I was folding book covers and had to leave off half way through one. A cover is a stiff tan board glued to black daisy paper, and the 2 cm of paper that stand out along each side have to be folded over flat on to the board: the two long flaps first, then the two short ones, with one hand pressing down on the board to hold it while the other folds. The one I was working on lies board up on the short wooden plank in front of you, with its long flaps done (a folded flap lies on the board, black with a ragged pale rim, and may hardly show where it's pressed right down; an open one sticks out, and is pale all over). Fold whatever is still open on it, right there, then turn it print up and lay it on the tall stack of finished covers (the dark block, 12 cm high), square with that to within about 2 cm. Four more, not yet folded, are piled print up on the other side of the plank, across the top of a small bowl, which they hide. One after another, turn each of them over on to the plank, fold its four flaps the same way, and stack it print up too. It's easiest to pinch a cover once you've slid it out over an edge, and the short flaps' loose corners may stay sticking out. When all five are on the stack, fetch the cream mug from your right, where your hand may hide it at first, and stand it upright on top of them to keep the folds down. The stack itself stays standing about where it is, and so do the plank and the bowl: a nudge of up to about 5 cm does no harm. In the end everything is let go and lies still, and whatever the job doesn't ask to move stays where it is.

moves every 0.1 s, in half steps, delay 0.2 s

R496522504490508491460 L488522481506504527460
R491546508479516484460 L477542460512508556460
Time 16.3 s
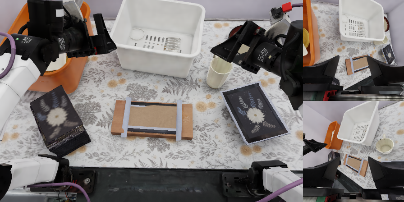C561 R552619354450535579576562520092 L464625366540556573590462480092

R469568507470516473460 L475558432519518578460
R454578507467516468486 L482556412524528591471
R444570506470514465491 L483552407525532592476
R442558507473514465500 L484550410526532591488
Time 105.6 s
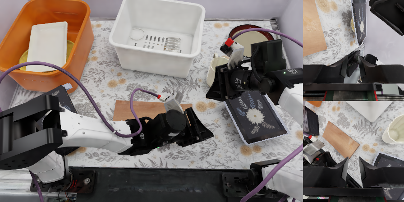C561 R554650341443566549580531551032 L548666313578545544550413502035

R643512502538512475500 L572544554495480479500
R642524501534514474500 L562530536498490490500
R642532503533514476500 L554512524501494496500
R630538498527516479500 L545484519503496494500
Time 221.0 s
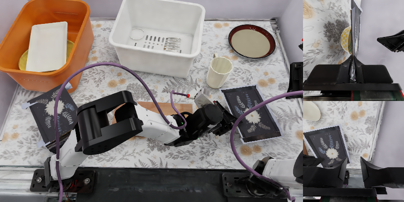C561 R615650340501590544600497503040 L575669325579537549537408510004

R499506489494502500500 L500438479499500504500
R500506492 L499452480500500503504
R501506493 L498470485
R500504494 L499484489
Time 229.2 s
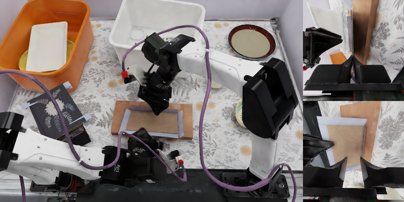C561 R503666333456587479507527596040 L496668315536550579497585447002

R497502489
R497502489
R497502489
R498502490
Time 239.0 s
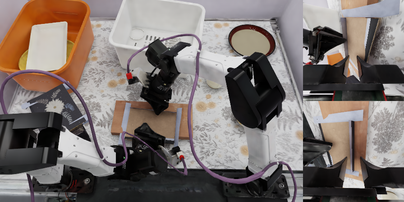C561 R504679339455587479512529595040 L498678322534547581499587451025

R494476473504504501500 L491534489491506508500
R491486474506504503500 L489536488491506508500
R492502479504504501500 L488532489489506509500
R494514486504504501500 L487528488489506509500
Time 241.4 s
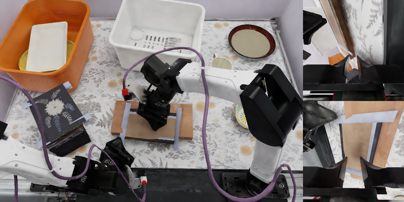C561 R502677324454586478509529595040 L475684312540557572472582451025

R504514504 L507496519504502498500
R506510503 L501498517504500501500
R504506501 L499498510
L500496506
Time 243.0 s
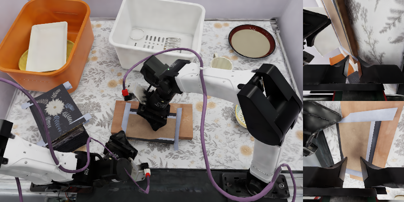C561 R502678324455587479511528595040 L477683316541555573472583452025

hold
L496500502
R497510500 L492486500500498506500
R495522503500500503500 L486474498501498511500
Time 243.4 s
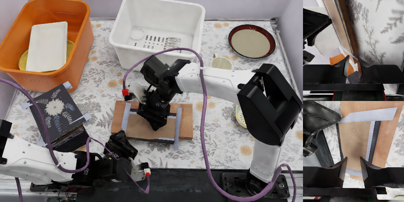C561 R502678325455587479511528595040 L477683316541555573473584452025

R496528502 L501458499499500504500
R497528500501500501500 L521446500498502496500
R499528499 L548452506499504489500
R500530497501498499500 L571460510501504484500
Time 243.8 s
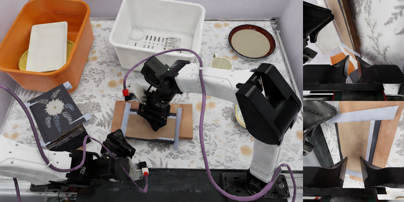C561 R502679325454586479512529595040 L475679316539555573471583453026

R500530497 L582472514499504486500
R500532497 L586480515499504486500
R500526497 L577492513498504485500
R500522497 L570498509496504483500
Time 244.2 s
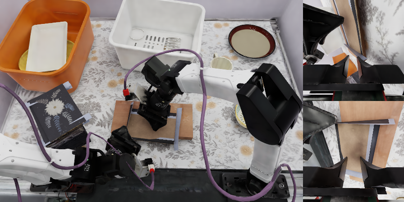C561 R502679325454586479512529595040 L481677318539554575472584453026

R503518494498498496500 L536518502497504495500
R505512491497498495500 L507532498496504504500
R509486492498500493500 L497510495493504507500
R512460495501500493500 L490494491488504513500
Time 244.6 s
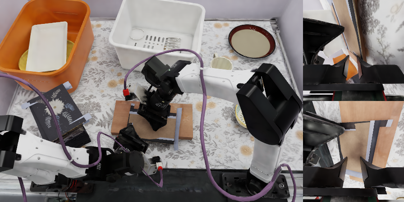C561 R502679325454586479512529595040 L485679320538553576473585454026

R531450495509508484500 L479482481476500506500
R548438497520514478500 L476470476467492495500
R562432502540522479500 L476466467455484476500
R574430502556526480500 L465474461441478466500
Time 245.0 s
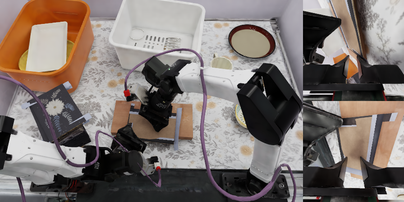C561 R506678324460590480516528594040 L482676319537557574473582450026

R588444482563526484500 L461480460434478460500
R587456478564526488500 L464478460428478454500
R584466478568522493500 L478472464428476449500
R578466484572520497500 L491466465428476446500
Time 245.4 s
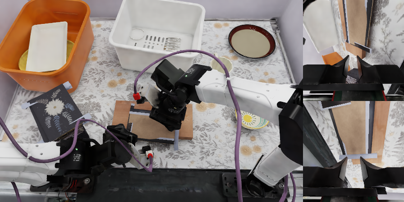C561 R520671320469595506527503596040 L476669316542563565498572431026

R561470485575508497500 L509470478431468454500
R550470483579498496500 L522474487430464461500
R520478486574488489500 L541484499435464480500
R501482490571484483500 L554492508437466492500
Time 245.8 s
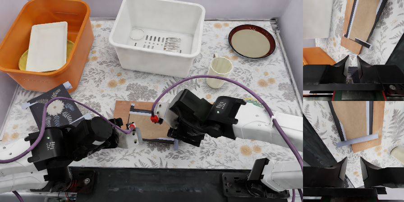C561 R532669312473590534526473593040 L472664317546569555529547417026

R476482497570484482500 L568504507442474502500
R465482501571484483500 L576508509444478503500
R454482497576482487500 L583508512446478500500
R449480494579480490500 L589508515446476497500
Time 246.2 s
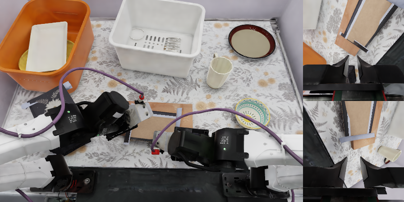C561 R531670306476581554506446584040 L479666321533585541543526413026

R442492483578474497500 L602510527451476491500
R439502475575470500500 L607518536455474487500
R454532488550476504500 L575540527469484486500
R465552506526484504500 L546556514484492488500
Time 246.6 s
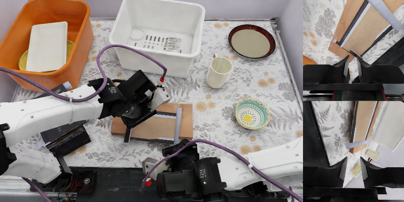C561 R525674301472564572485423562040 L492670327526593526554509416026

R475534534513492506500 L520550496491500489500
R476510551510496507500 L512540489493502493500
R474488550509498508500 L512528489493502493500
R474480541508498509500 L514520491493504493500
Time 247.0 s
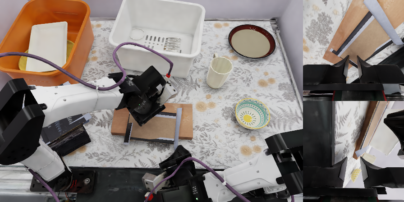C561 R524683304471559575477419554040 L494677329525594523557505418026

R478480528506498508500 L511516491494504495500
R484482521506498508500 L509514490494504495500
R488484516505500507500 L509512490493504496500
R492486515505500507500 L508512488493504496500
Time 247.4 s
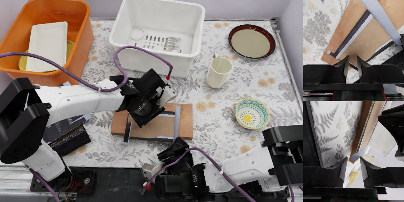C561 R523683309471557577478418553040 L495679329525594523557505418026

R493486510505500507500 L508510488493504496500
R492486506503500505500 L509510490493504496500
R490484502503500505500 L509508490493504496500
R489484503505500507500 L509508490493504496500
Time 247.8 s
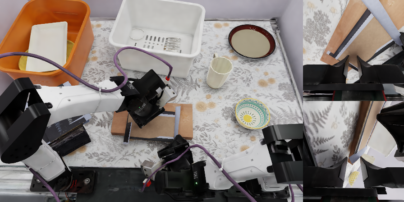C561 R523683311471557577478418552040 L494680329525594523557505418026

R489484503505500507500 L509508490493504496500
R489484503505500507500 L509508490493504496500
R490484502503500505500 L509506490493504496500
R492484503503500505500 L507504493496502496500
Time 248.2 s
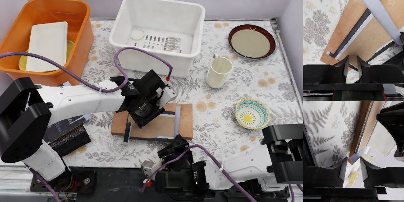C561 R523683311471557577478418552040 L495680329525594522557504418026

R493486502503500505500 L504500496
R493488502
R496492502
R499496501
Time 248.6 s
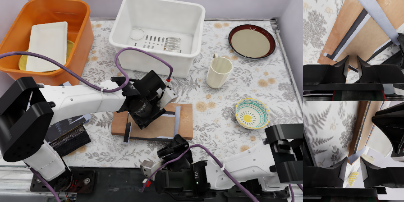C561 R522682311469556577479417552040 L496681328527594519556501417026

R499496501
hold
hold
hold
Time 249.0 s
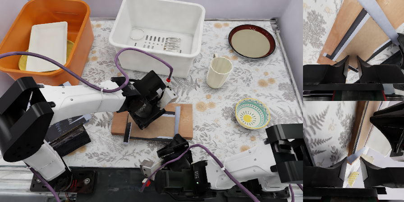C561 R522682311469555578480417551040 L496681328527594519556501417026

hold
hold
R496500504499496499500 L503508503
R493498510499492499500 L506516505503500497500
R495484509498494496500 L504524504
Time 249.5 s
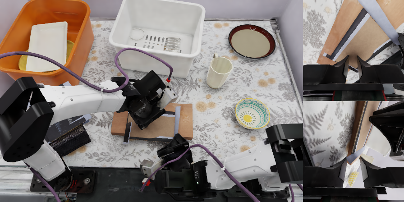C561 R522681311469555578479416551040 L496681328527594519556501417026

R499472507497496495500 L501530501500500500500
R494466500496494496500 L500530500
R487462499494494497500 L500530500
R468472506496494502500 L500530500
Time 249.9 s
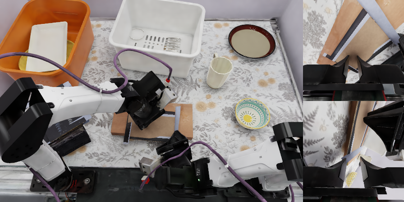C561 R521677313468553578479415549040 L496681328528594520556501417026

R453484514496494504500 L500532500
R449502521496494502500 L499534499
R446514524494494500500 L499534499
R451526518494496500500 L499530499
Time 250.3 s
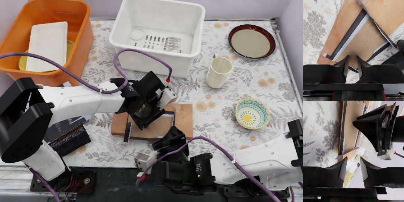C561 R516672315466551579482414548040 L496681328528594520556501417026

R455532514493496502500 L499526499
R487546502493496493500 L493522496495500506500
R517558496492496485500 L488520492495500509500
R515510495491498492500 L487488488493504510500
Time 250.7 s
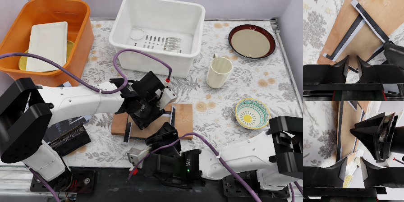C561 R512674319468551580482414548040 L496681328529594520556501417026

R512468495492502500500 L482456484492510512500
R498466469492508527500 L490412457499540504500
R478468443492512560500 L509372436505568494500
R467498423492510566500 L522338412516592479500
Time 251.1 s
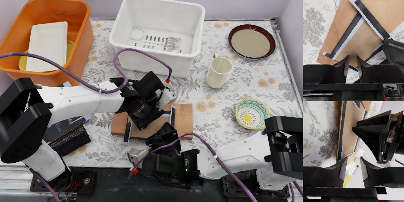C561 R513672319468551580483414549040 L494679326525595517554501416026

R462522410492504560500 L530326398520606472500
R474556436494500537500 L525334388522608469500
R481584461495496514500 L520342384522606472500
R492582506499494499500 L520352376524606470500
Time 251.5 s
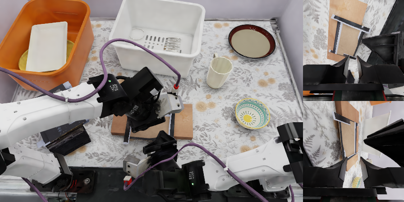C561 R505670306454542578509414551040 L498654313545588512513507401026

R498562536498492493500 L521354369524606468500
R503532548498494496500 L518362360525606463500
R501520549496496496500 L514364355523604462500
R503522532494494495500 L514370355525604460500
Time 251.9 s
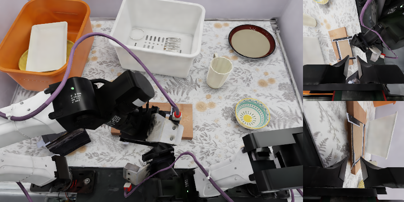C561 R506679310455541579508413549040 L502632295562578495465522409026

R508526521494494492500 L516374356523602459500
R510530509494494492500 L517388367521592462500
R509530502494494492500 L517396376518584462500
R505528497494492492500 L514414397513566471500
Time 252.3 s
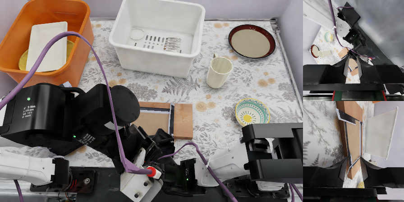C561 R506678315457541580509413549040 L505614273569567471433542439026

R507528495494492492500 L512428414509550475500
R507528495493494493500 L507452447503532484500
R507528495494494495500 L501468469501518490500
R507526495494494495500 L502478486500510494500
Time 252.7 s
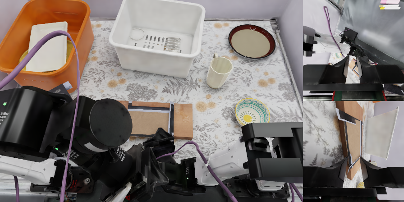C561 R506678316456541580508413549040 L507604260566560456425554462026

R504518496496496496500 L502482489498508496500
R500508497 L502482489498506496500
L502482489498506496500
L502484491
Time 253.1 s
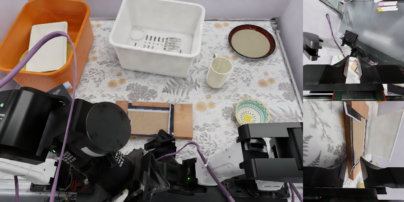C561 R507682315456545578504414552040 L507603259566560455425555464026

L501490493
L500496494
hold
hold
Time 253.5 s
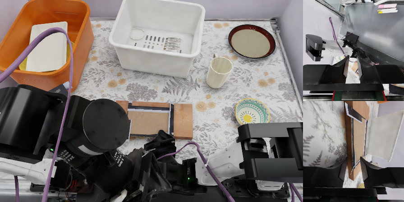C561 R507682315455545577504415552040 L507601258566558453425557465026

hold
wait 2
L503518535491468508500
L508534569481436515500
L509560607472404523500
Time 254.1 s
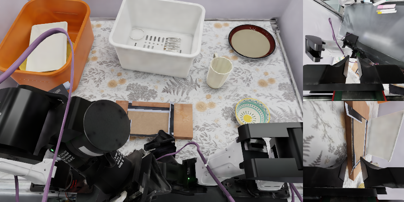C561 R507682315455545577504415552040 L507601258566558453425556465026

L509578634468384527500
L508590650463372526500
L507594654462368525500
L505602657463364520500
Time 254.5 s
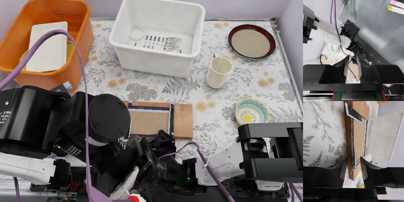C561 R507682315455545577504415552040 L507611273573563476442540429026

L505606657464364519500
L502608654465364515500
L499610654468362512500
L492608653471362506500
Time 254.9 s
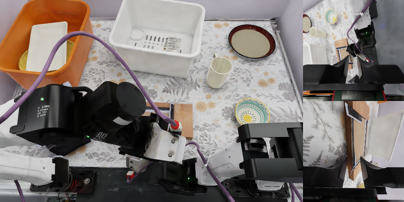C561 R507682315455545577504415552040 L507626294569572508492519402026

L487604652475362501500
L484606652477362498500
L482610650480364498500
L482604650484364494500
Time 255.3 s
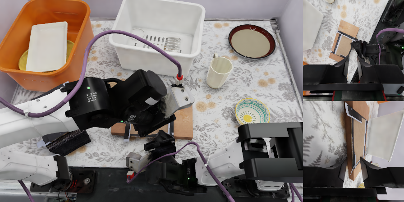C561 R507682315455545577504415552040 L505642315549580534550506414026

L482596653490366491500
L480592648495372488500
L483582648501380487500
L483578621507408490500
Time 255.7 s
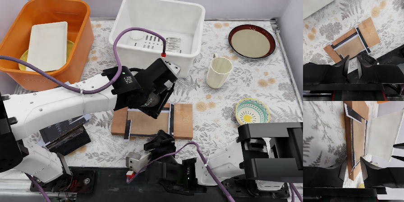C561 R507682315455545578504414552040 L503661334521587545590500457026

L480578595507434495500
L483566558508464500500
L488552535510484501500
L488540519509492502500
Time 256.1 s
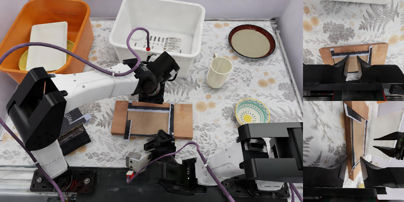C561 R507682315455544578504414552040 L502674348507588547600497491026

L482536511506494505500
L478536507503494508500
L472538502503494511500
L469534499502494513500
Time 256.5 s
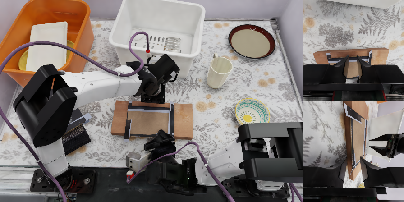C561 R507682315455545578505414552040 L504677349508587548600495491026

L470528500503494511500
L471520506503492508500
L471518506503492508500
L471518506503492508500
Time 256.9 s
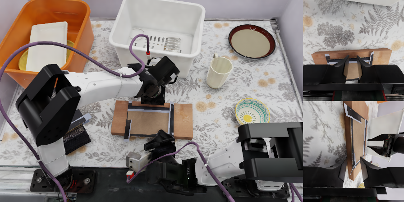C561 R507682315455544578505414552040 L503679349508587548600496491026

L472518502502494510500
L473516503503494508500
L481508507505494507500
L488504508504496504500
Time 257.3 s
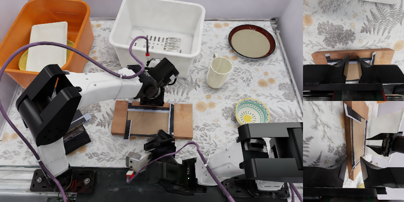C561 R507682315455544578505414552040 L501681348505588548600498492026

L495498506
L499498504
L499500501
hold
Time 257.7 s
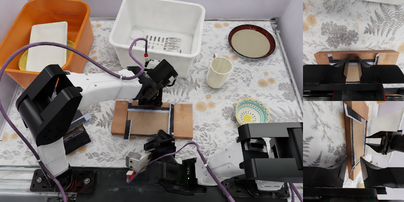C561 R507682315455544578505414552040 L500681349503587550600500493026

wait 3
L504508496
L508514491500498500500
L506506484501498499500
L507496480503498497500
L501498472
